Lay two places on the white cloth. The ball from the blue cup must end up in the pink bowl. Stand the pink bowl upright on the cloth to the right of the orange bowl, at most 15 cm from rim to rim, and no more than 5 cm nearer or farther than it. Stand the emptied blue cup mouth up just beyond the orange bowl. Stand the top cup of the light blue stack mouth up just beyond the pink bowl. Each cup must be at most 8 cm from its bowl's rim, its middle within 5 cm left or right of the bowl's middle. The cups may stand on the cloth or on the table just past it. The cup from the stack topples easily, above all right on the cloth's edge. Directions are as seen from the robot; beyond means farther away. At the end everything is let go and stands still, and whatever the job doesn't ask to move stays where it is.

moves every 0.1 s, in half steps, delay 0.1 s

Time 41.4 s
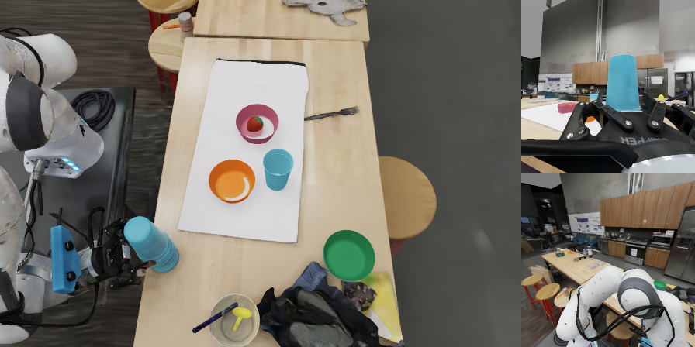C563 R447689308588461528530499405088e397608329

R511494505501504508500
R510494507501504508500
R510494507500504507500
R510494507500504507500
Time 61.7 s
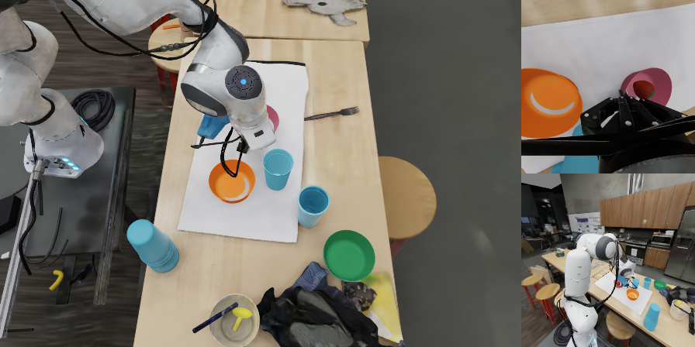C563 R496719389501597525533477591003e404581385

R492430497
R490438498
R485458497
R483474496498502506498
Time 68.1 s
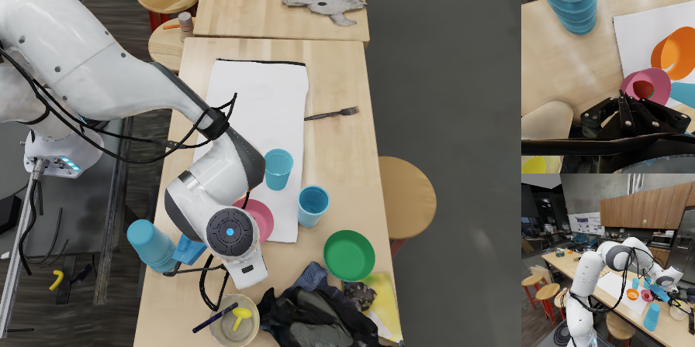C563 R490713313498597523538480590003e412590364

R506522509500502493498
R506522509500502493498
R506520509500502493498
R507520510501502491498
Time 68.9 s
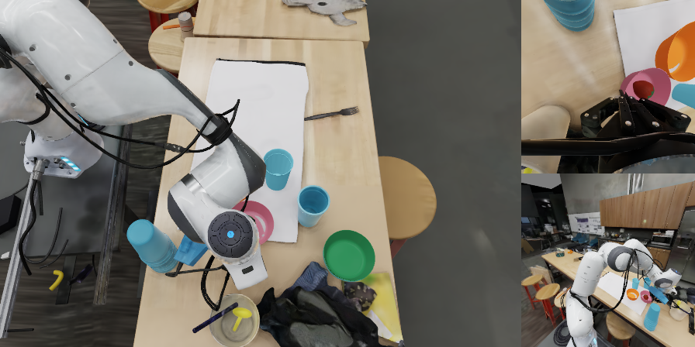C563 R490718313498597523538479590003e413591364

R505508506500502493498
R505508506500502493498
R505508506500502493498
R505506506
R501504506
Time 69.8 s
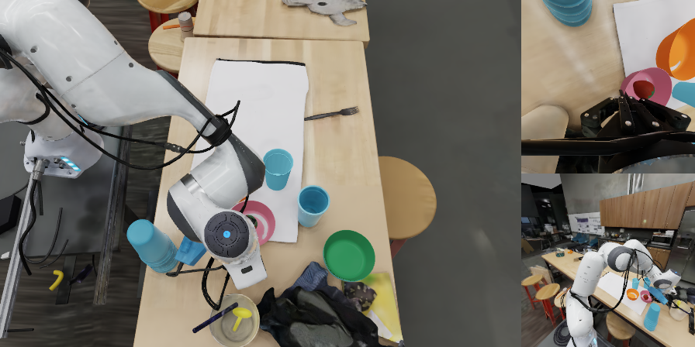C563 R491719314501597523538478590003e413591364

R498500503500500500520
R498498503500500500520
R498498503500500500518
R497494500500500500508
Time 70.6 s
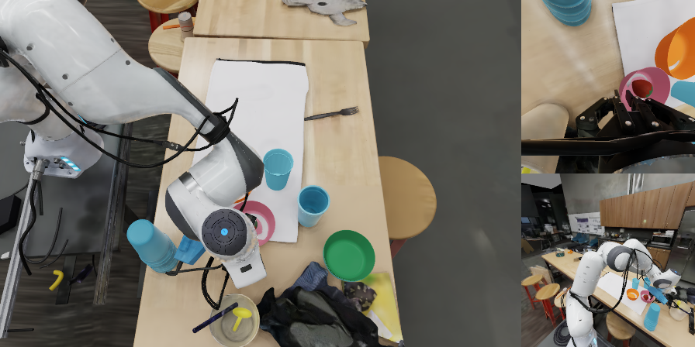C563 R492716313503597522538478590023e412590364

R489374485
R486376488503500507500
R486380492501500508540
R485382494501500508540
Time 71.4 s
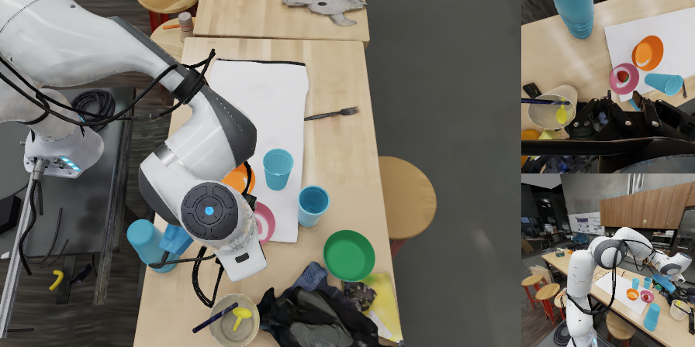C563 R493687311506597523537476590058e402582368

R485496497500500510526
R486496495500500510517
R490494493499500509508
R496494495
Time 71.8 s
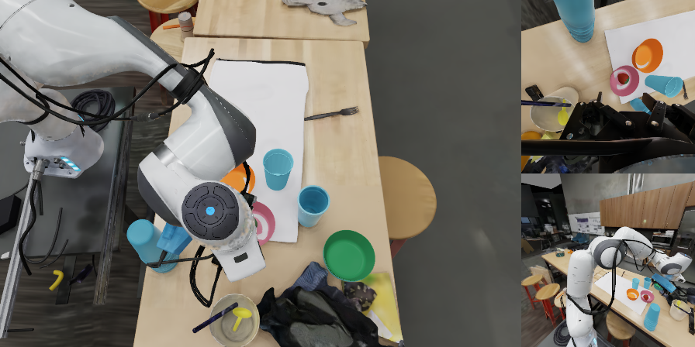C563 R491687311503597524537477590088e402582368

R502498497
R506502499
R506504499
R503506500
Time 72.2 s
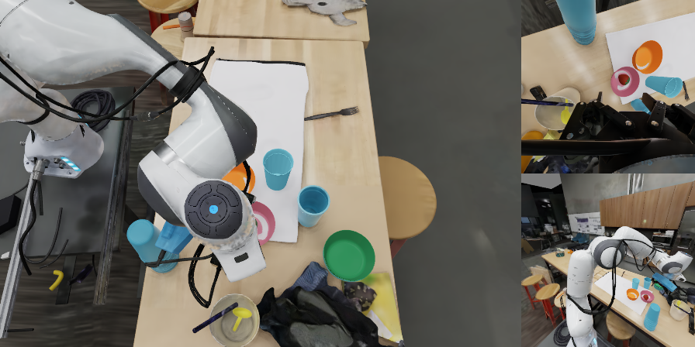C563 R490686311501597523538478590088e402582368

R501504498
hold
hold
hold
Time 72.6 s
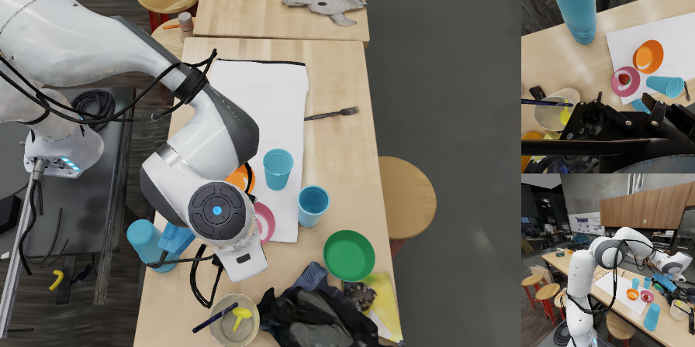C563 R491687311501597523538478590088e403583368

hold
hold
hold
hold
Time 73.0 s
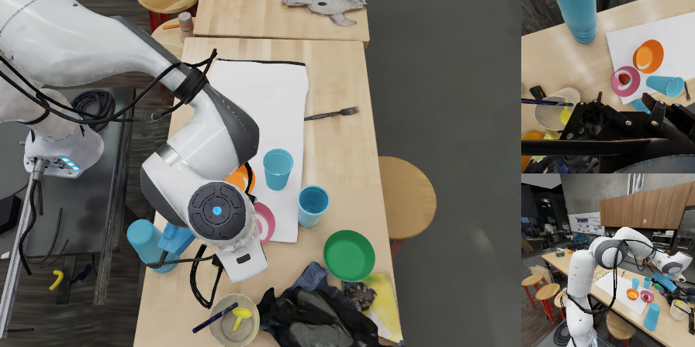C563 R491687311501597523538478590088e403583368

hold
hold
hold
hold
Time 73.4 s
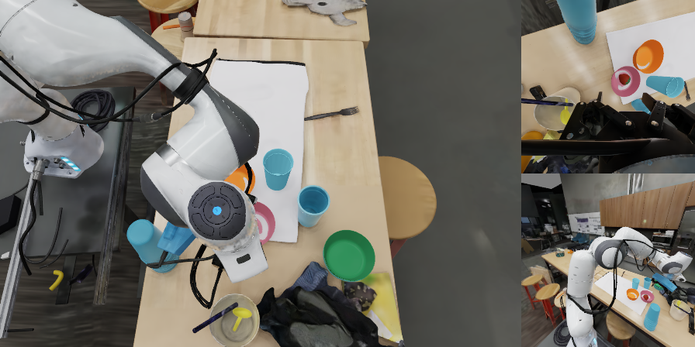C563 R491687311501597523538478590088e403583368

hold
hold
hold
hold
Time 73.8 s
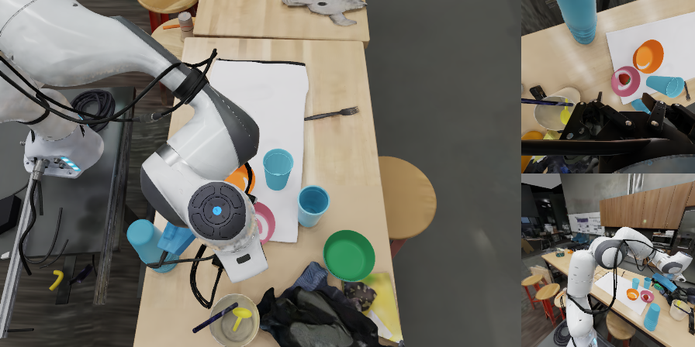C563 R491687311501597523538478590088e403583368

done
